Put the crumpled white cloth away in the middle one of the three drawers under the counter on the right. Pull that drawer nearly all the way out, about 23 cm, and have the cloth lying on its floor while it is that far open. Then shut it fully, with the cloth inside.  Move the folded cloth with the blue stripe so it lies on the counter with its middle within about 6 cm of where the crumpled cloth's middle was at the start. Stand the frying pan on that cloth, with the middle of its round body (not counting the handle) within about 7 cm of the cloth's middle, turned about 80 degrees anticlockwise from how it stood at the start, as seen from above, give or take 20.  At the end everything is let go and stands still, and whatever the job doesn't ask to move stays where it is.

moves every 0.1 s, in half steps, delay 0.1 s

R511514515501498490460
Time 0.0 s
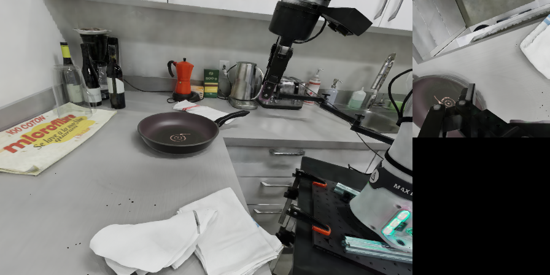C527 R534530357489598515471512405088e655439323

R525530529504494480460
R543554555505488463460
R556570576509484450471
R564578591507482443481
R568580597506482437492
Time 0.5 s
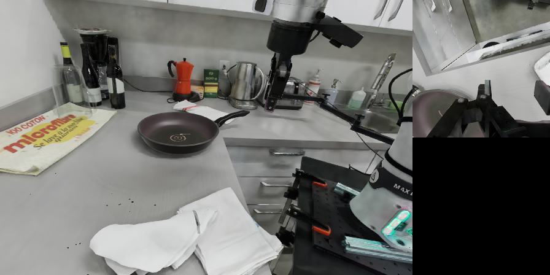C527 R542537364505598519478520404051e649437324

R572570600500478435500
R575560603497476435500
R581548608493476437500
R589540612490474437500
R595532614488474440500
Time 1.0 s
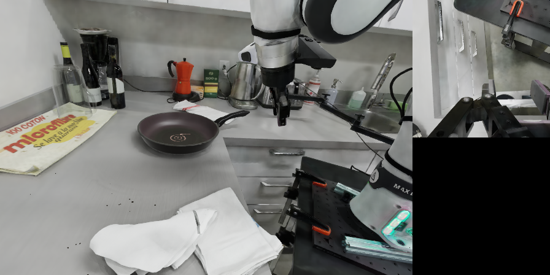C527 R559551382539589525502526403047e631431331

R599526618485472440500
R602522618484472442500
R603518616482472440500
R600518608481470442500
R597520603481470442500
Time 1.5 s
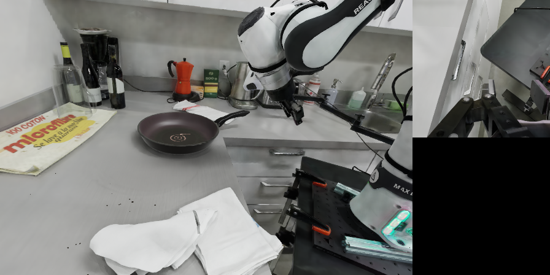C527 R583557404566569529530511405047e616430342

R590524595480470444500
R584526590478468445500
R578530582478468445500
R573530575478468445500
R567534567477468447500
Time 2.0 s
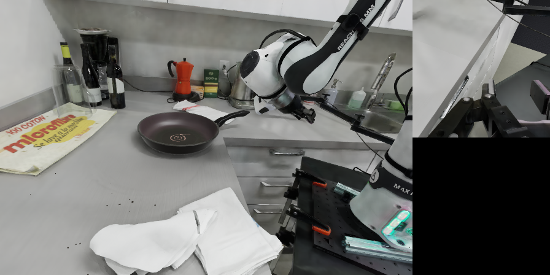C527 R599561418579550536547488413047e605433352

R562536560477468447500
R557542553477468447500
R552548550477468447500
R542558546479470448500
R533566544479472448500
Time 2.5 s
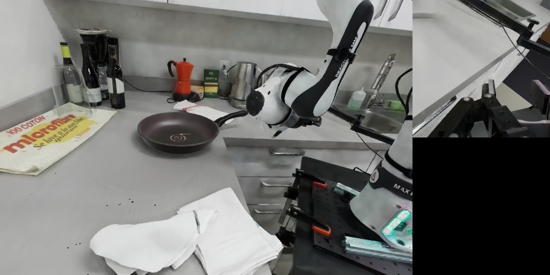C527 R611568427582530548557460428047e593440365

R519578545480476446500
R510588547481478445500
R497602547484480445500
R487612547487480444500
R475624545490484444500
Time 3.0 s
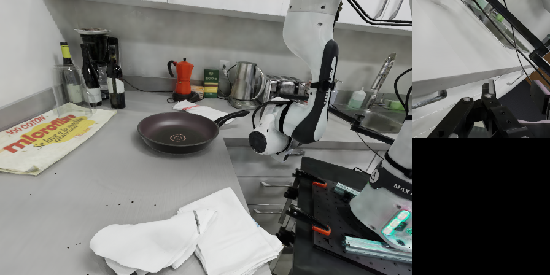C527 R615582432581512558550434444047e576457380

R465632544491486443500
R459638542491488445500
R458640540493490447500
R460638535492492451500
R461636530489494454500
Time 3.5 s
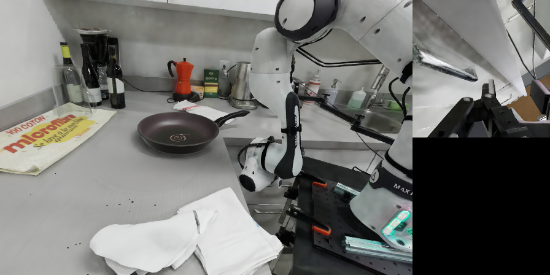C527 R610605437576494565532416455047e559490388

R462634526487494460500
R465630523484496463500
R468628520479498469500
R469626518476498472500
R474624515471500481500
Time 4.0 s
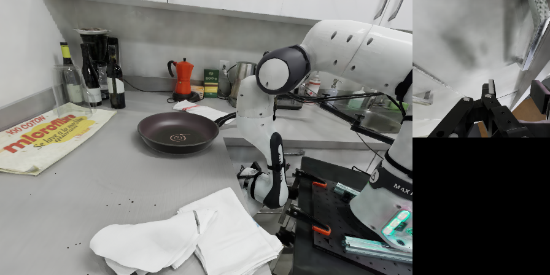C527 R605630439571488569514406469047e554519386

R476626513466500487500
R478626510461502493500
R479624509457502495500
R483614514459504496500
R486608520459504496500
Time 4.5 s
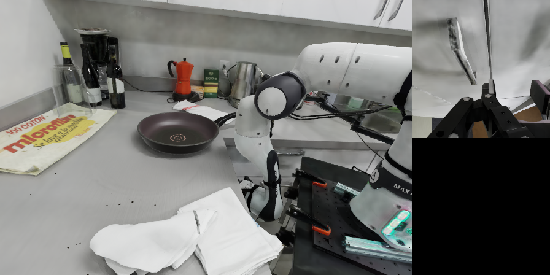C527 R601654440570501571507400494047e557533385

R489578538465506494500
R492554553472504490500
R491532560478504489500
R494520563483502489500
R494514547488500492500
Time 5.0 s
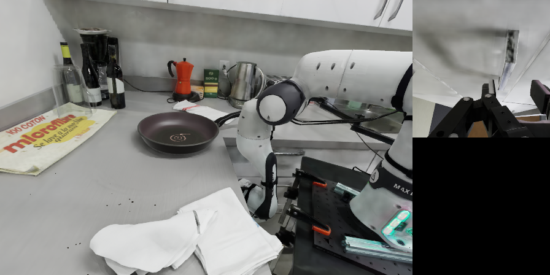C527 R600663446573509568503401510047e560538388

R495512530493498496500
R496512517
R497512510
R497510510
R495510512
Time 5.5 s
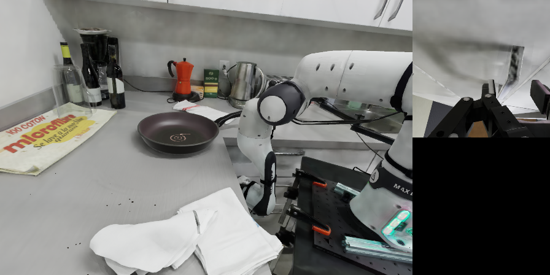C527 R600663449573510568501401513047e562538390

R495508512
R498504509
R500502506
hold
hold
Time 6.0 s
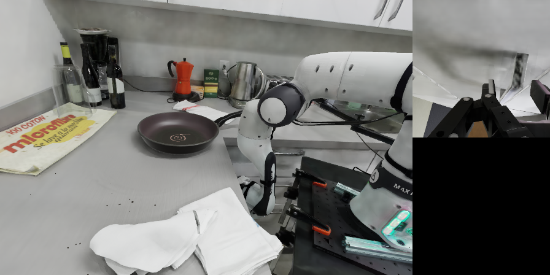C527 R599664451572510568500401514047e562539389

hold
hold
R500500500500502500460
R500500500500502500460
R501500498500502500460
R501500498500502500467
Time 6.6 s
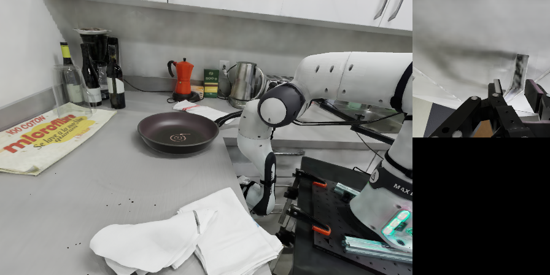C527 R599664451572510568500401514029e562539390

R503500497500502500477
R501500498500500500487
R502498473501500498488
R504498449501500498488
R507498430
R508498413
R508498407
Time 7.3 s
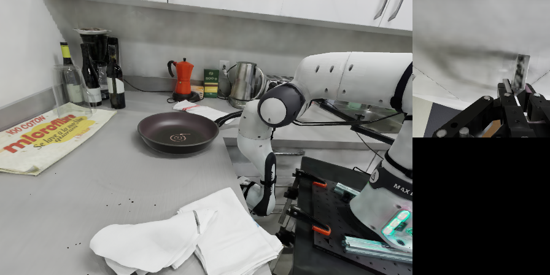C527 R599665449572510568500401514013e562539389

R509498418
R508498426
R506500434
R507500443
R506500447
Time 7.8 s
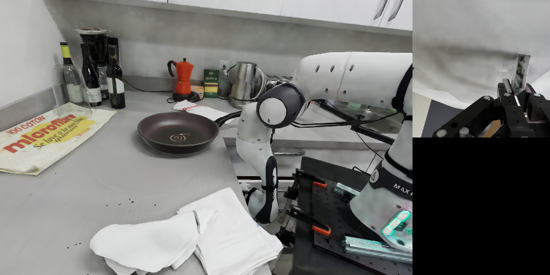C527 R600665441572509569499401514013e560539387

R506500447
R506500447
R505500444
R506500447
R504500451
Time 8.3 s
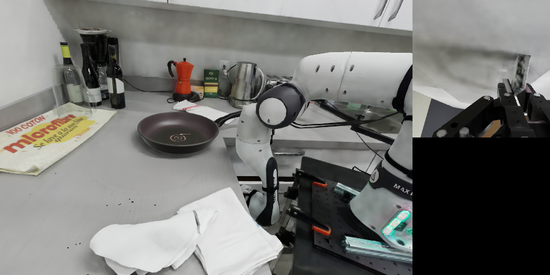C527 R600665438572508569498401514013e559539386

R505500457
R504500461
R504500464
R504500467
R503500471
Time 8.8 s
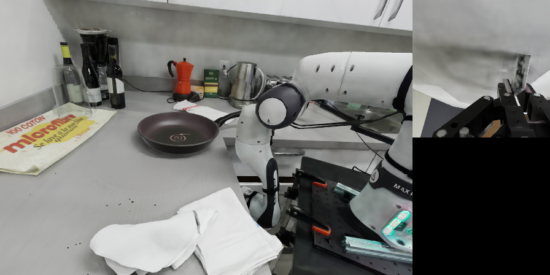C527 R601665436572508569498401514013e559539385

R504500474
R502500476
R504500477
R502500479
R503500481
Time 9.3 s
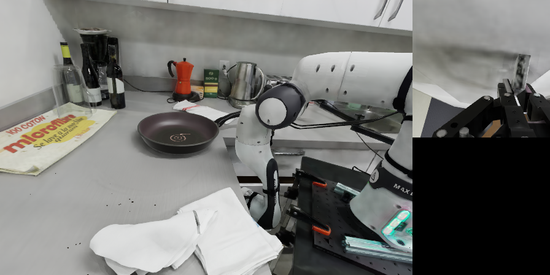C527 R601665434572508569498401514013e558539385

R502500488
R501500496
hold
R501500508
R499500510
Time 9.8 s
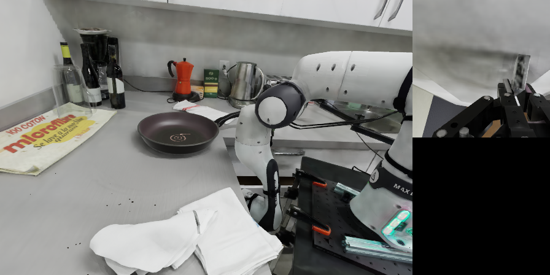C527 R601665431573509568500401514013e558539384

R499500510
R499500510
R499500510
R499500510
R499500510
R499500510500500500514
R499500510500500500514
R499500510500500500514
R501494508501498498505
R497492503
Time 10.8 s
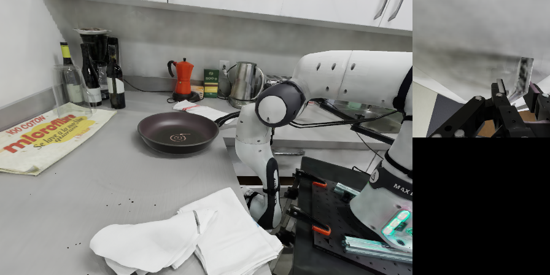C527 R602665432574511567502401515027e558538385

R496494502
R494494500
R494494500
R494494500
R496494499
R496494499
R506496484502506504500
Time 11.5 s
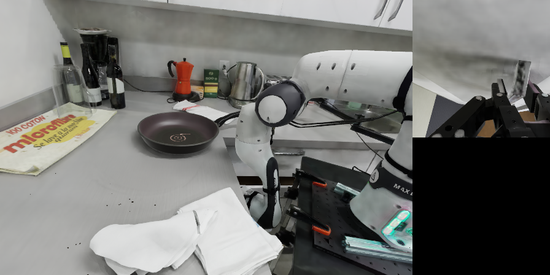C527 R601665432573510568501401514027e558538385

R515498470502514513500
R525498455503522521500
R534498445502530528500
R536496442503536534500
R538492440503538537500
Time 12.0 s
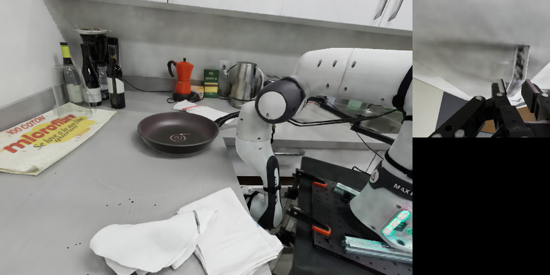C527 R603665428575515564509401512027e558535386

R529460456509534539500
R520432473518530541500
R513408498527522536500
R506396518535514533500
R500398534539504525500
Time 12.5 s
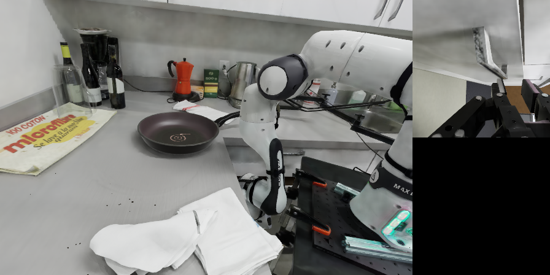C527 R606655425580524556530405497027e558521391

R497406544543496521500
R482410545541484519500
R468410544539474520500
R455410535534466521500
R446408530530462523500
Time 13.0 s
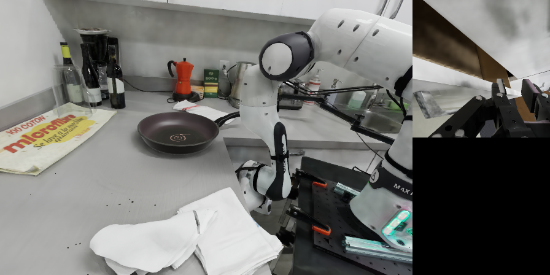C527 R601639434571518569542412480027e555508388

R440408525526460525500
R438408524522460527500
R436416519517462533500
R436426519512466536500
R439448516502472544500
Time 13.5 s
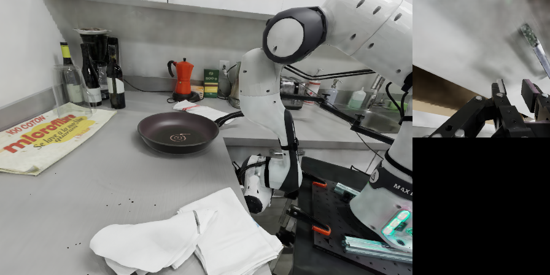C527 R588626439546516587560422483027e551496379

R443468515494478550500
R453494510484488552500
R461512506476496553500
R468528504470502554500
R475540505466506552500
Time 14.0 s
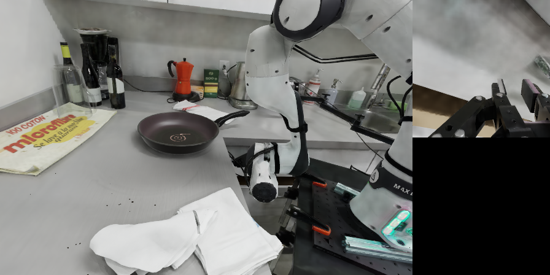C527 R576625441527534590581442497027e554485378

R479548506466510550500
R482552506464512548500
R479556506466512547500
R472560508467512545500
R466570513468512544500
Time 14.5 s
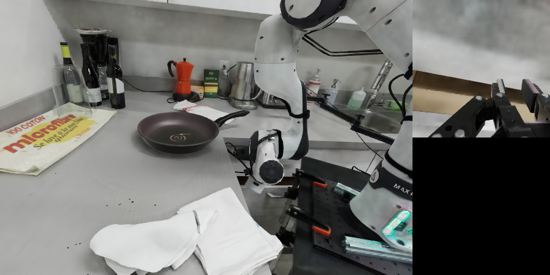C527 R571634441517556581593464505027e560480385

R460580516469512542500
R458592519473510538500
R458604519476510532500
R463606521481508526500
R466606521483508523500
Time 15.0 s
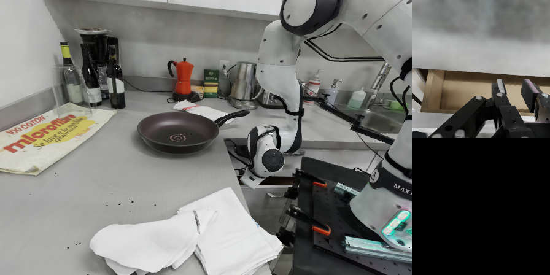C527 R564646444504571570599487508027e566485394

R473596516486506520500
R480588512487506518500
R488564495488506514500
R494544479491506511500
R499528455486506507500
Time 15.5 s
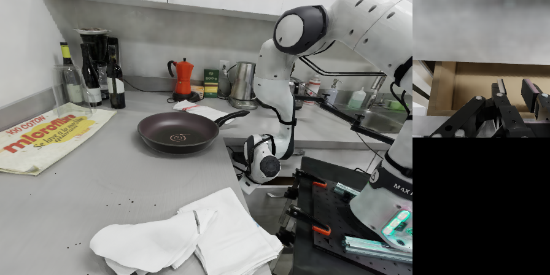C527 R561657445499574567599494509027e567494399

R500518438481506504500
R506512416469506503500
R509512387456504499500
R511512363446504499500
R514512347440502496500
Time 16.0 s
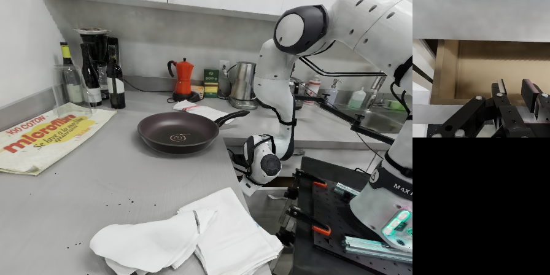C527 R561659438499581559600495508027e568494399

R514512347440500496500
R515510353443500496500
R512508371453500497500
R511506391460500498500
R509504416467500498500
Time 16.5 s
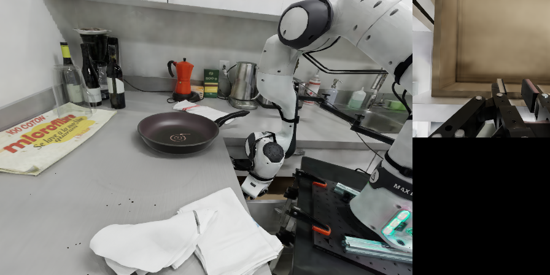C527 R562661416501594533599495511026e570491401

R507502433472502500500
R506502447474502499500
R506502453477504499500
R504504464482504500500
R502504473486504501500
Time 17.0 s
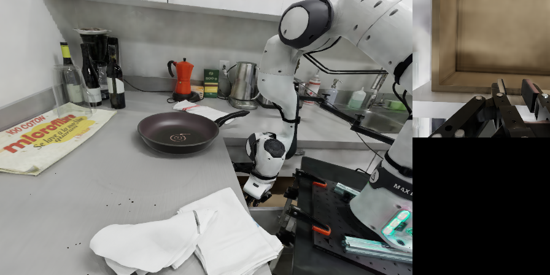C527 R563661407502598521599495513026e571491401

R501506477489504501500
R501506480490504499500
R501506480490504499500
R501506480490504499500
R500506482492504501500
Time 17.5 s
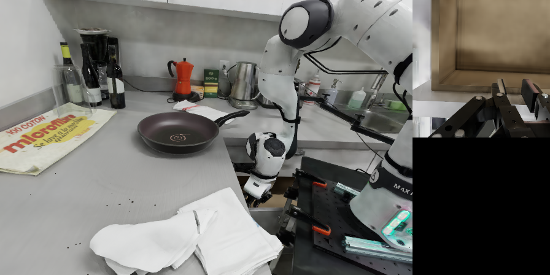C527 R564661406502598519599496513026e571491402

R500506484493504499500
R499506489
R498506493
R498506499
R499504502
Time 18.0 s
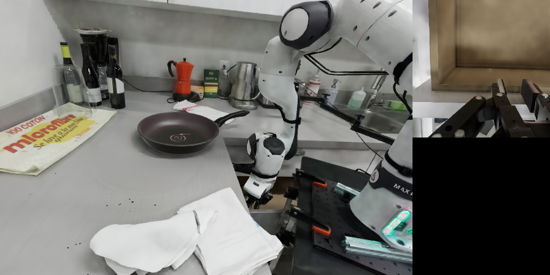C527 R564661403502599515599496511026e572492402

R499502504
R499500504
R499498504
R499498504
R499498504
R499498504
R499498504
R499498504
R499470507502500501540
R499442510502502501540
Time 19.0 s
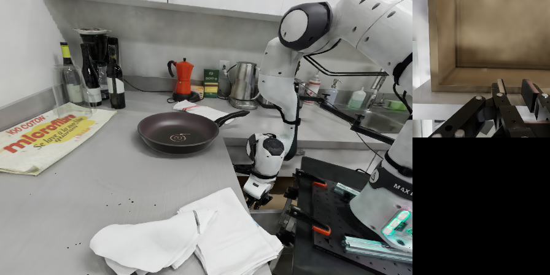C527 R564662403503599515599496511028e572492402

R498402512504508501540
R497368516507512501540
R497344516516520503540
R497330513523528504531
R496324505527534505521
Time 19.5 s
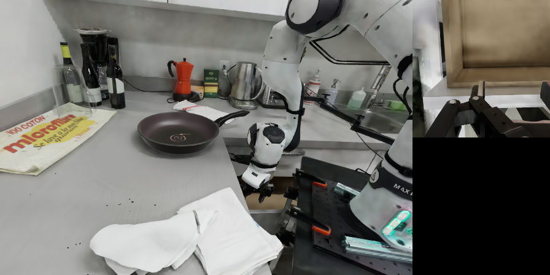C527 R561649404502599516600497504073e573480397

R500322503532538506511
R498324496535540508500
R498324490535542508500
R494324476535542511500
R490326465532540512500
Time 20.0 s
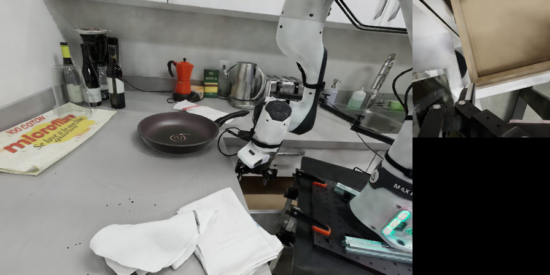C527 R555622402504596529598502481089e577456380

R486330446530536515500
R482336432527534515500
R475346416525530516500
R471354405524528518500
R464366397519526518500
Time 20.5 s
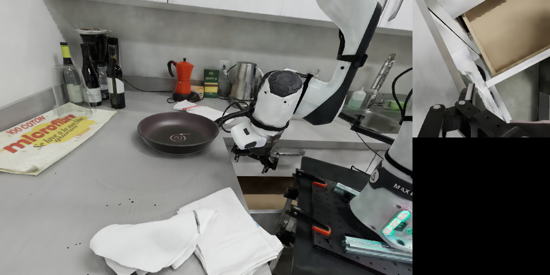C527 R546597388504591540590514459089e592437357

R459376394513526519500
R450390395507528516500
R443402394500530516500
R434418392494532513500
R421428392488534511500
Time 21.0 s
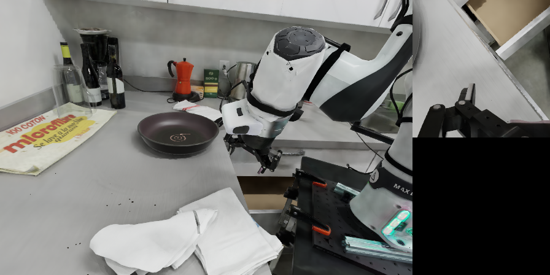C527 R534578364501591541579524444089e608431341

R411438391482536509500
R404448390478536508500
R398458388474538506500
R395468385471538504500
R395476385469540503500
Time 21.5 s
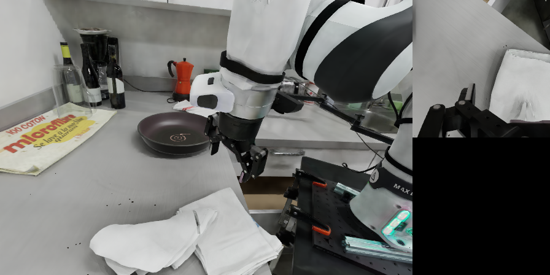C527 R514566337500597523562518424089e606431337

R394480387469540503500
R405484399473538501500
R416486410476534501500
R430488428480530499500
R443488441483526499500
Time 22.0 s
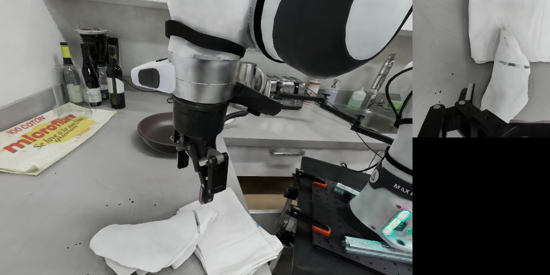C527 R499563318499600505547505412089e597434337

R463492466491518498500
R478494486497512497500
R490496499501508496500
R496496505501508496500
R500494506501508496500
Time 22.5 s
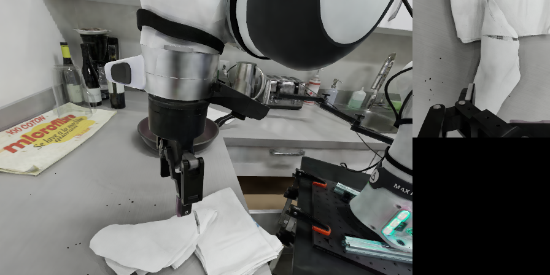C527 R493562311498600498541499409089e592435337

R502494507501508496500
R500494506503506497500
R499496507
R500498506
R500500506
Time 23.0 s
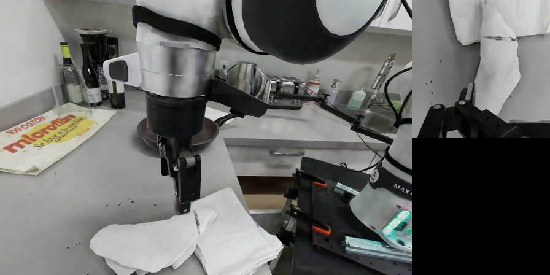C527 R493561311500600499538499407089e591436337

R499502504
R499502504
R499502504
R500532506502496501500
R502560507
R502576507
R502592507499496502500
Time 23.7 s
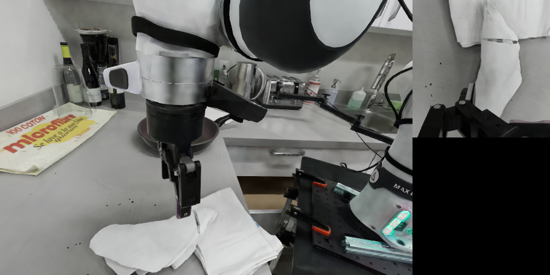C527 R493565311501600500538499408088e589437338

R502600507
R500586506
R500584503
R499576502
R500568500
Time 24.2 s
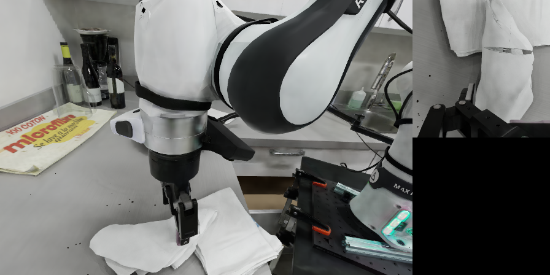C527 R493581312502600499539498408088e579442339

R500548500
R500540497
R497532497500498506500
R497530497500498506500
R497528497500498506500
